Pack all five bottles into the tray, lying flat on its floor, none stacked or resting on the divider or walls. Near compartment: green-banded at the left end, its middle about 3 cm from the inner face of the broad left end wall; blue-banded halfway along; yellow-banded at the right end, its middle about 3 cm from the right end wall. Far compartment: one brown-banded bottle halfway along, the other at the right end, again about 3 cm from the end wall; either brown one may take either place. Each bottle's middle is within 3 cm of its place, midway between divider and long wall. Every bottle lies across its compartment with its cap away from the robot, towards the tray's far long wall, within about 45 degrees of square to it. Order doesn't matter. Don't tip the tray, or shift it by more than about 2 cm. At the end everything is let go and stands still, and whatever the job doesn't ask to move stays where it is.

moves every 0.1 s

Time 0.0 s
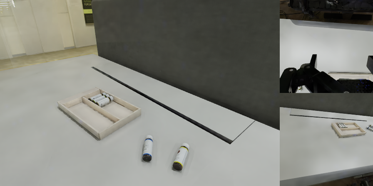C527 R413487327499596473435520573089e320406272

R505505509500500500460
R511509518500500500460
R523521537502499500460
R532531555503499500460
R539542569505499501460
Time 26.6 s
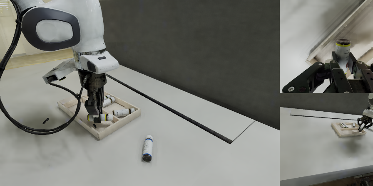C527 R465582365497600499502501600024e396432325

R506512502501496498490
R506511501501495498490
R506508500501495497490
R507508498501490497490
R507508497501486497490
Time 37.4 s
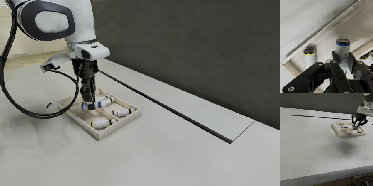C527 R456578379499600498492502600024e391430329

R478497502501515500490
R486495495502510500490
R491494492502507500490
R492494492502505500490
R491494493501505500490
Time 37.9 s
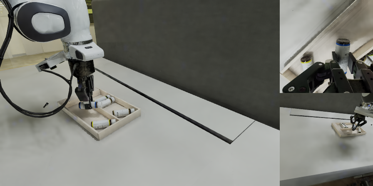C527 R454578380500600498499502600024e389429331

R490494494501504500490
R491494495501503501490
R493495497
R496497499
hold
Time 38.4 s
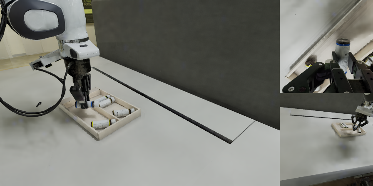C527 R452576378499600499502501600024e388427329

hold
R501503502
R501503502
R501502502
R501502502
R501502502
R501502502
R502502501
R502502501
R502502501
R503507502
R505512503
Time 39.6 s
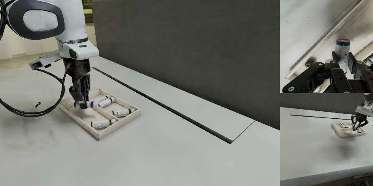C527 R451577378499600499502501600024e388428330

R504517503
R504519503
R503517503
R503514502501498500490
R503512502501497500490
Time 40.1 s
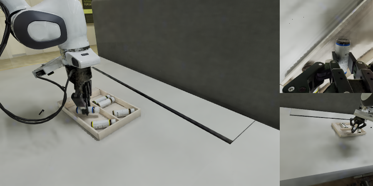C527 R451582379499600499502501600024e390431332

R503510501501495500490
R503507501501495500490
R503507500500490500490
R503507499500486500490
R503506498500485500490
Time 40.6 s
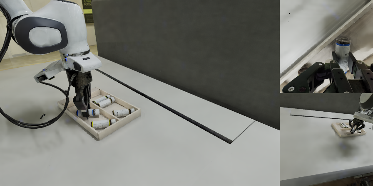C527 R451586379499600500494500600024e391433332

R503505497500486500490
R504503497500490500490
R504502498500493499490
R504500498500495499490
R503501499500496499490
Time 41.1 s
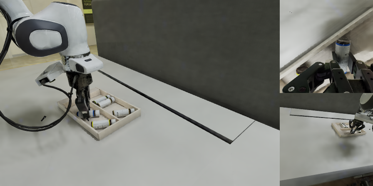C527 R451587379499600500486500599024e392434332

R503500498500496500490
R503500498499497500490
R503500498
R502500498
hold
